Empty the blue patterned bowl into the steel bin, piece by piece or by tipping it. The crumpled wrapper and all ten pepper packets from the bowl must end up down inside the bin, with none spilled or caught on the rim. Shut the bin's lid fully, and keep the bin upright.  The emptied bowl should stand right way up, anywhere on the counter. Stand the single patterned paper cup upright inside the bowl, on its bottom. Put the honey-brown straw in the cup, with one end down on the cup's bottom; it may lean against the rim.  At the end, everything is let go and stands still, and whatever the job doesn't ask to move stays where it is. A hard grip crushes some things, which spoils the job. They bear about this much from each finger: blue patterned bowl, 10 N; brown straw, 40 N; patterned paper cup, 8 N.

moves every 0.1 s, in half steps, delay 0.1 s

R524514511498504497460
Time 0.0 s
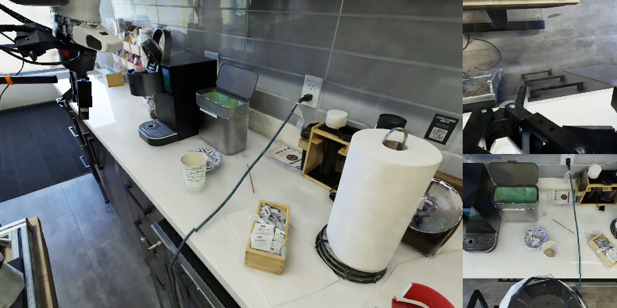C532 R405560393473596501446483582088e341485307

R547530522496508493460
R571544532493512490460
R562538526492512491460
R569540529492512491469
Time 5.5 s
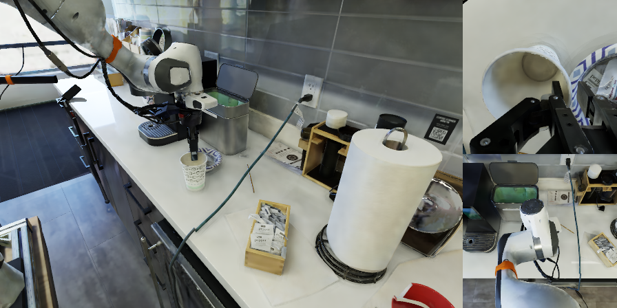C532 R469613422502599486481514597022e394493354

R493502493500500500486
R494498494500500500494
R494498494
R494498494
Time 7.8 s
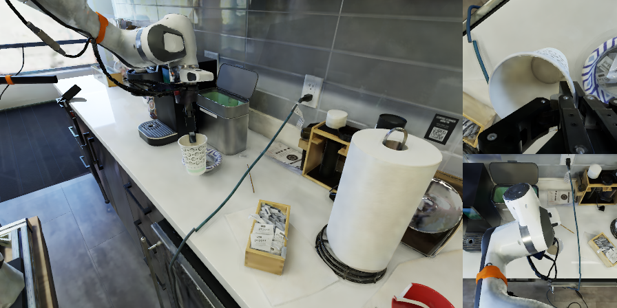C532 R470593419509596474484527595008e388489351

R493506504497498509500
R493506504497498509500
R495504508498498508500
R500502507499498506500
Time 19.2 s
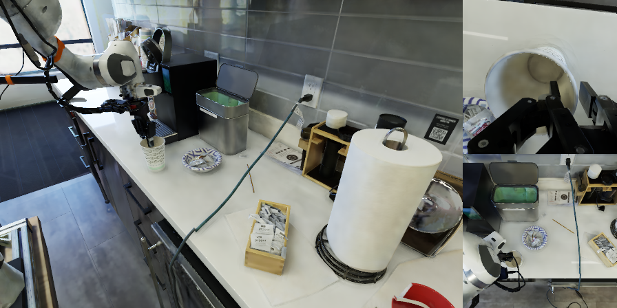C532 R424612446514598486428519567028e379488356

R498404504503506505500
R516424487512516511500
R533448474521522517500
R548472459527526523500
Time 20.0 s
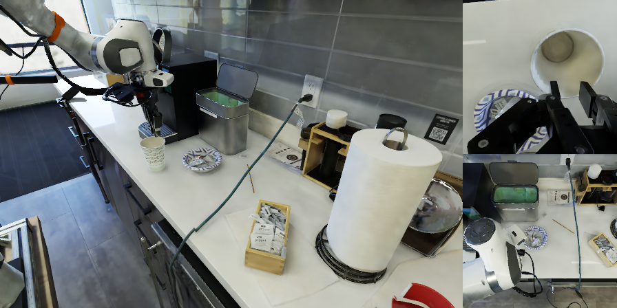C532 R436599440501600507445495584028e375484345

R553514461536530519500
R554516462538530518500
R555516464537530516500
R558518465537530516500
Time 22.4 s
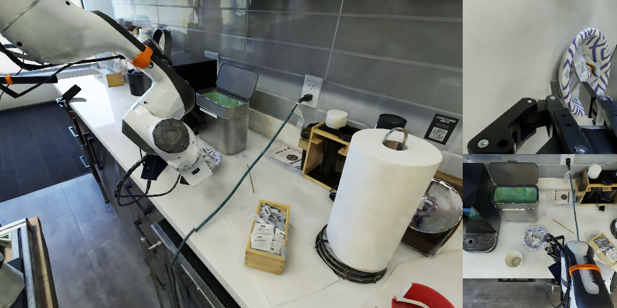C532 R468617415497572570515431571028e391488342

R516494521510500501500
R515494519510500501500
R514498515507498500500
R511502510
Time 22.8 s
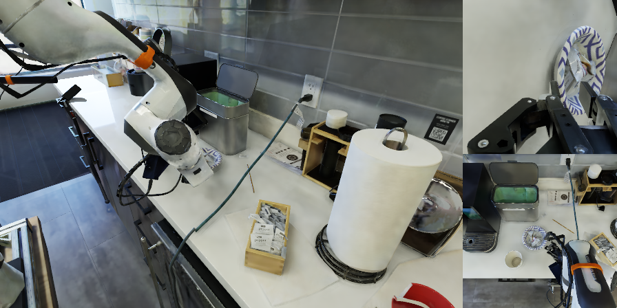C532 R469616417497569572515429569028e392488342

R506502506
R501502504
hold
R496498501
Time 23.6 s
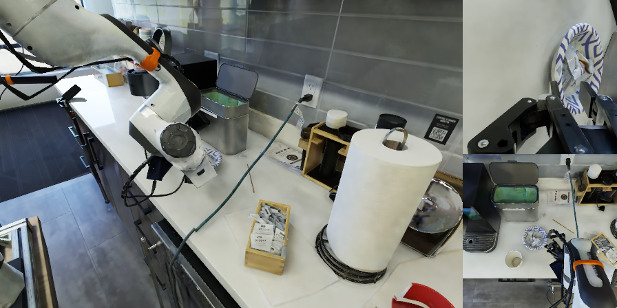C532 R470616418496568573514428568028e394489343

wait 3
R496516512
R496536527
R496536524
R499548532
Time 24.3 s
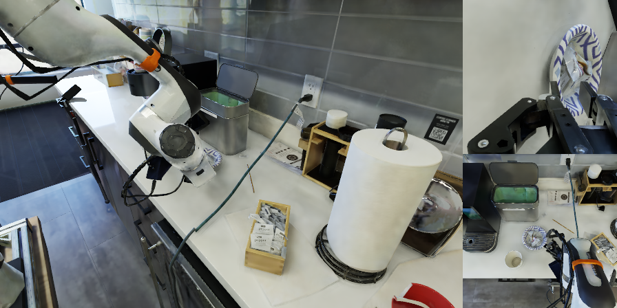C532 R469618420495567574515427567028e395490344

R506550534
R511548536
R513540527
R513536523
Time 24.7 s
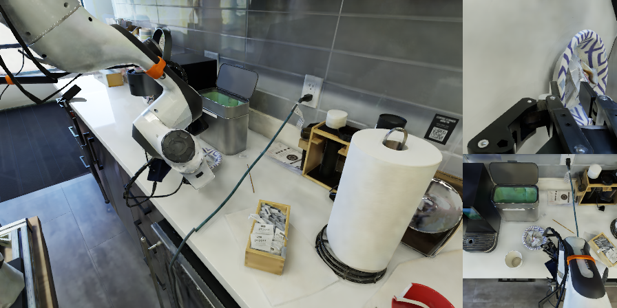C532 R468622425495567574515427567028e397492347

R513532520
R511530521
R511528521
R511524517
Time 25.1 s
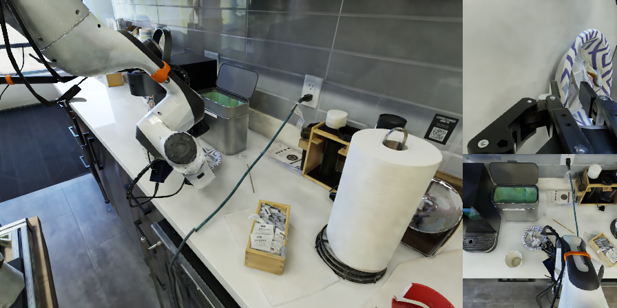C532 R468625427495567574515427567028e399494349

R510524515
R510526515
R508526516
R509524513
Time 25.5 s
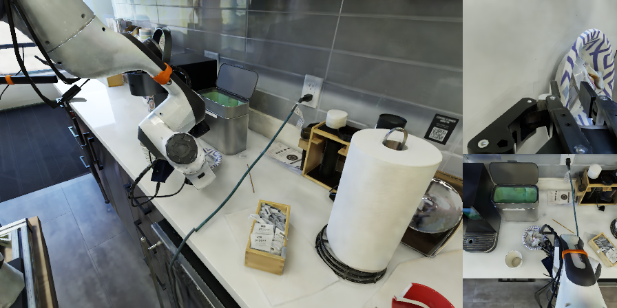C532 R468626429495567574515427567028e400495350

R509522511
R509518506
R509516503
R509514503
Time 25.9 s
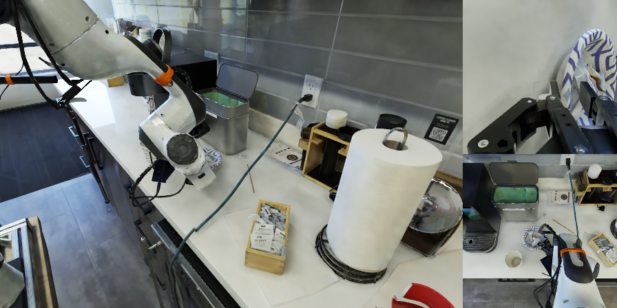C532 R468627430495567574515428567028e401496351

R509514503
R507512503
R504510502
R503506501
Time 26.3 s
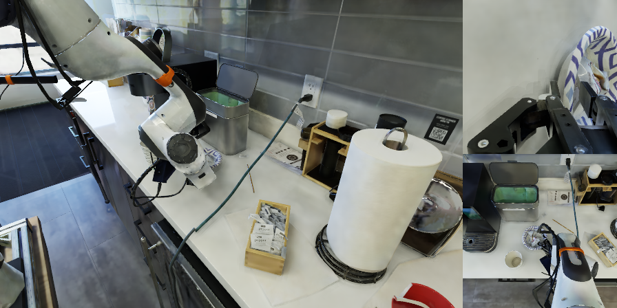C532 R469628430496569573514428568028e402496352

hold
R503498498
R503496498
R501496497
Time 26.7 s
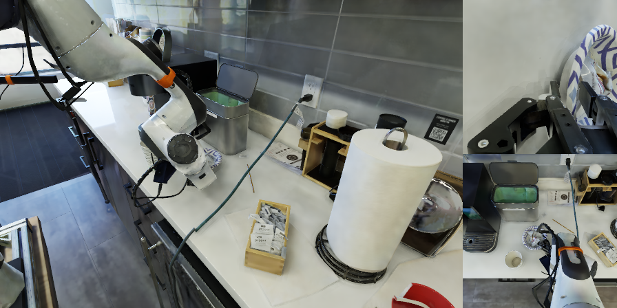C532 R470629430496569573514429568028e402496352

R499496498
hold
R497498499
R497498499
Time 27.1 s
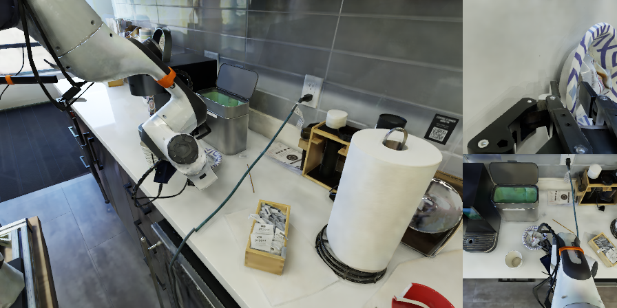C532 R470629430496569573514428568028e402496352

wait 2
R497498499500500500483
R497498499500500500483
R497498499500500500487
hold
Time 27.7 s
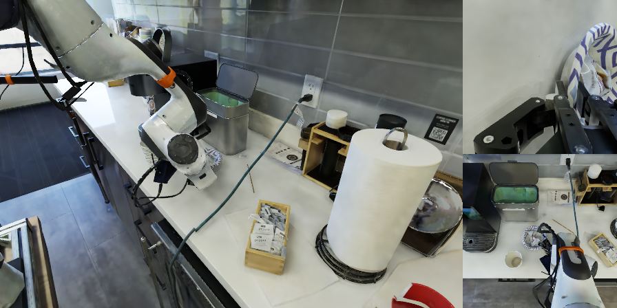C532 R470629430496569573514428568012e402496352

hold
hold
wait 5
R497496499506500498500
R498494501511500498500
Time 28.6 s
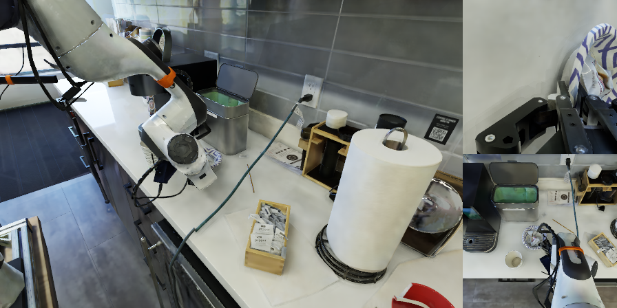C532 R470629430497568573514428568012e402496352

R499488506515500497500
R498482508516500499500
R500460512514498500500
R500442514510498501500
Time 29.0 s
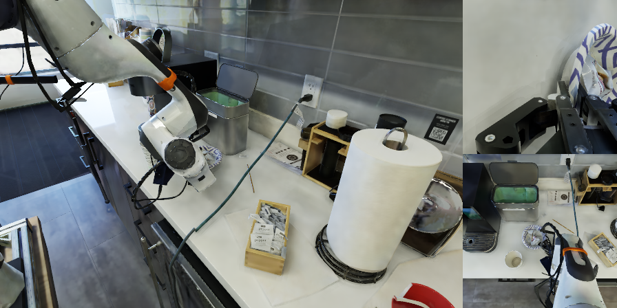C532 R470628431498565576513425564012e401496351

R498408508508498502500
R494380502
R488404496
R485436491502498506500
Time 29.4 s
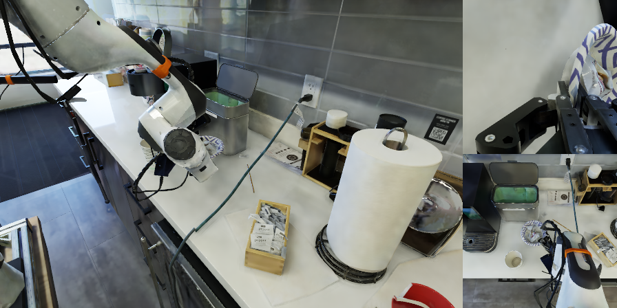C532 R472613433500562579512422561012e397492348

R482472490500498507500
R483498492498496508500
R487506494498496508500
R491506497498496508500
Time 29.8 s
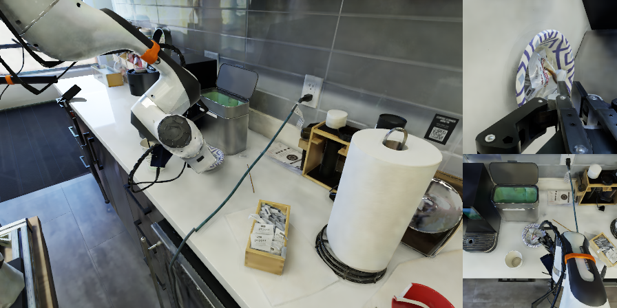C532 R470610432500562578512422562012e393490345

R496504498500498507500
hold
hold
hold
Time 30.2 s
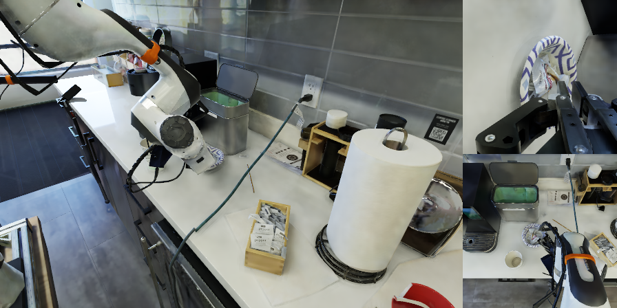C532 R469611431497562578514423562012e393490345

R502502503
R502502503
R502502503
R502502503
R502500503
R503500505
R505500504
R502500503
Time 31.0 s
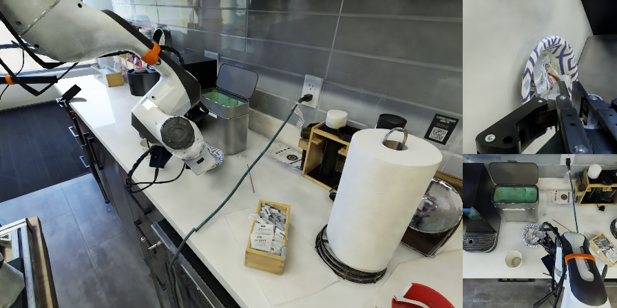C532 R470611431497562578514423562012e394490345

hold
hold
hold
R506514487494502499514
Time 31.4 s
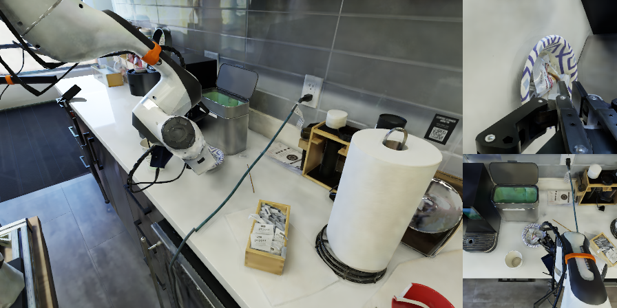C532 R470611431497562578514423562013e394490346

R510528472488504500514
R515540461484506501511
R519550456482508502500
R514554470487508502500
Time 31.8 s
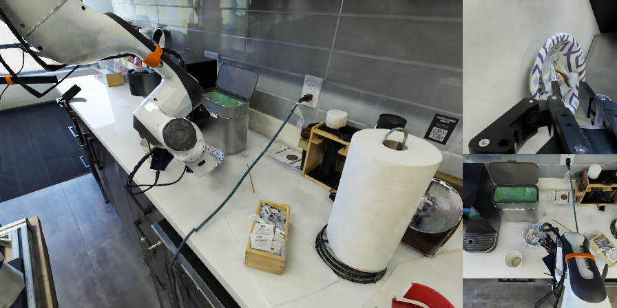C532 R471615428497565576515425565026e395491346

R508554483490506499500
R507552503492504498500
R508548516495504496500
R510538522497504495500
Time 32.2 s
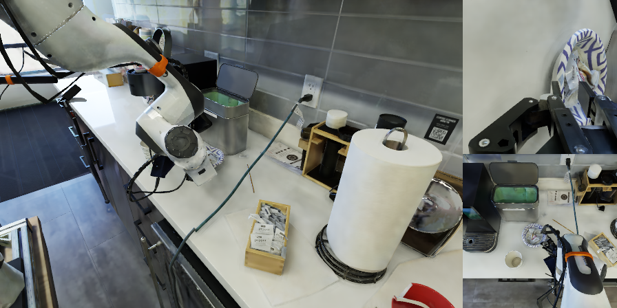C532 R470622427496568574518428567026e398493348

R510532527497504495500
R511526524497504492500
R511522521497504492500
R509520518497504492500
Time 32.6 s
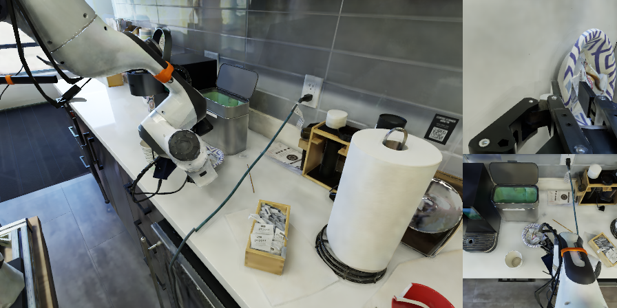C532 R470625430496568573518428567026e401495350

R509516511498504494500
R509514511498504494500
R510514512498504494500
R509516513497504492500
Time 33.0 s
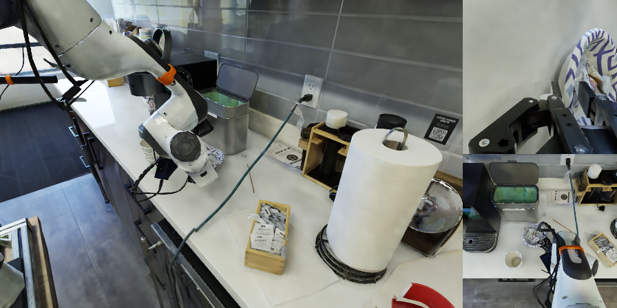C532 R471627432496568574518428567026e402497352

R508514512497504492500
R507512507497504492500
R507508503497504492500
R509506499497504492500
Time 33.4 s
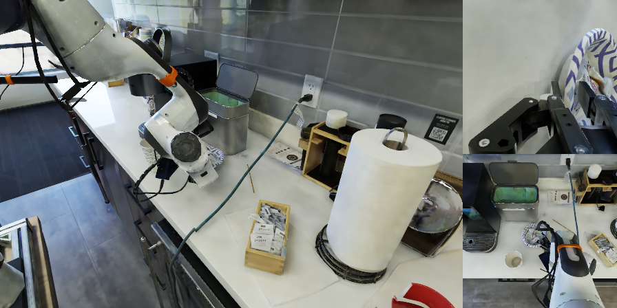C532 R470628434496568574518428567026e403497353

R509504499498504494500
R509504499498504494500
R504504499497502495500
hold
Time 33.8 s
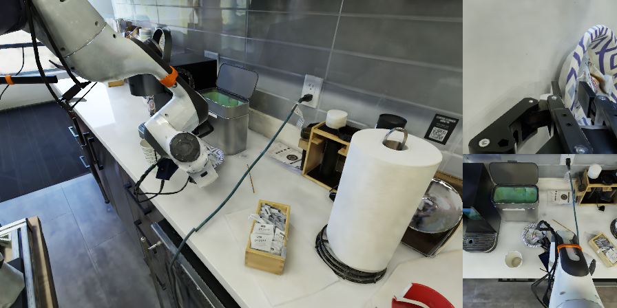C532 R472629433498568573517428567026e403497353

hold
hold
hold
hold
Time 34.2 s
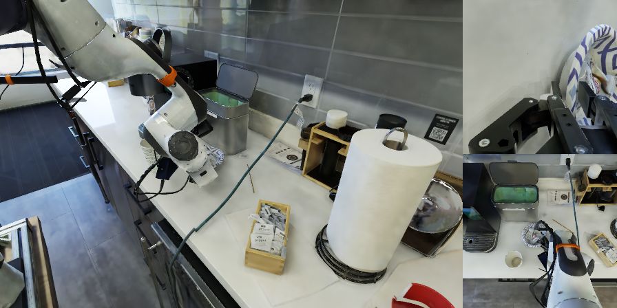C532 R471629434499569572517429568026e403498353

hold
R502498499500500500485
R502498499500500500485
R502498499500500500488
hold
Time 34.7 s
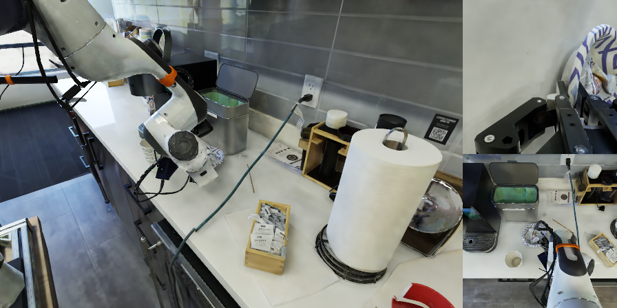C532 R471629434499569572517429568012e403498353

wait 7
R500498500507500500500
R501496504513500498500
R501490509518500498500
R499486513521498499500
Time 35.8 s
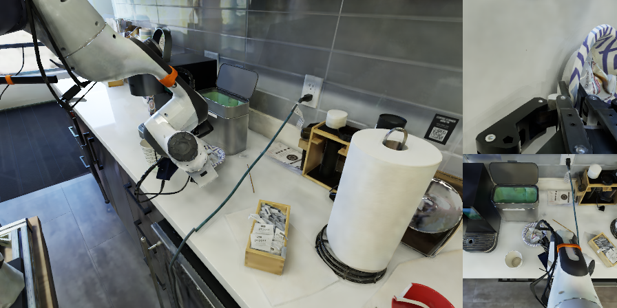C532 R473628434501567574516427566012e403498353

R495468515516498499500
R495448518512498500500
R492412513508498502500
R487378506506498501500
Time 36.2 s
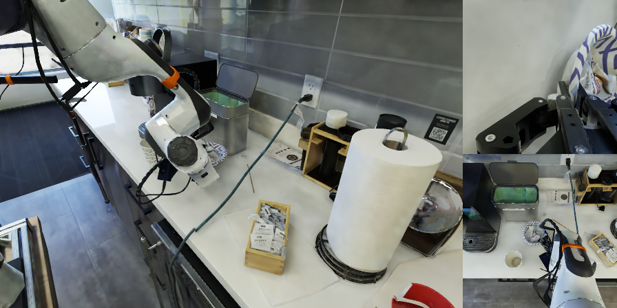C532 R474623436502563577515423563012e401496351

R483396499505498504500
R475426495503498505500
R469464489502498506500
R467490490500496507500
